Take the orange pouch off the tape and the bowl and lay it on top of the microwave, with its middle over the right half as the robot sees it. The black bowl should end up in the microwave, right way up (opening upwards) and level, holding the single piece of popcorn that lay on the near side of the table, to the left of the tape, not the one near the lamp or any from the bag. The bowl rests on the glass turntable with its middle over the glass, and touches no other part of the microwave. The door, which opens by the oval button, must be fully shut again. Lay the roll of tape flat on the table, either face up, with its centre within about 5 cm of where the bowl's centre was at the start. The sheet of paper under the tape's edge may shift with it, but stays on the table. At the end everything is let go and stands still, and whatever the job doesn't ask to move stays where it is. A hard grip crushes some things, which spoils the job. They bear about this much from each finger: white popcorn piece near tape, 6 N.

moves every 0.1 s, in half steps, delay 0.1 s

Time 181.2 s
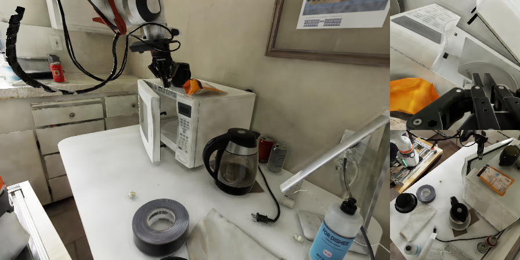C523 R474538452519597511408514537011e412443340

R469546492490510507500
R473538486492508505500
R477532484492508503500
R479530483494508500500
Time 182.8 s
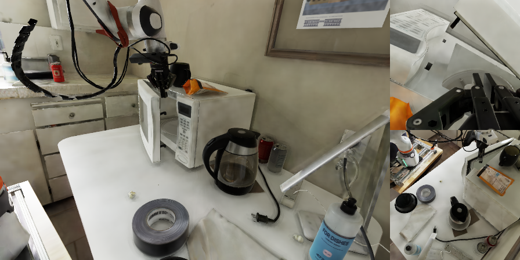C523 R470549455516598508409511540011e417445345

R497496482
R499492488
R501492492
R502494494
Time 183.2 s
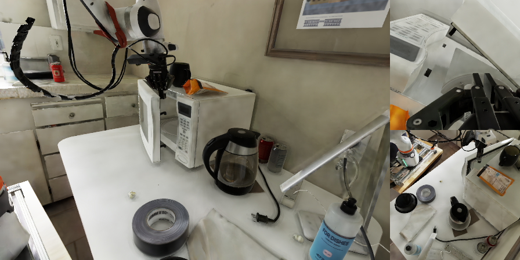C523 R469549453516598507409512541011e416445344

R502498496
hold
hold
hold
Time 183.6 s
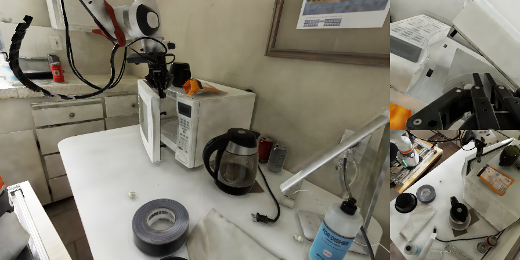C523 R469548452517598507410513541011e415444343

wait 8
R470502498
R441502492
R427502489
R409498482
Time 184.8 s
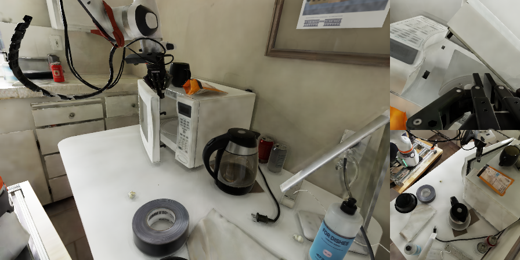C523 R466549452516598506409513540011e414444343

R398496479
R404494478
R402494481
R401494483
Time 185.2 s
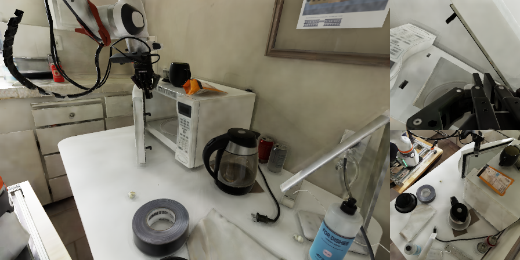C523 R454549451517598505409513539011e410443340

R409496484
R405496488
R403496491
R411496494
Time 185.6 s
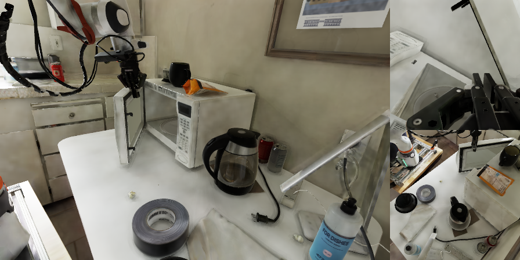C523 R441549450517598505409514539011e405441338

R408496498
R404496501
R412496500
R408496504
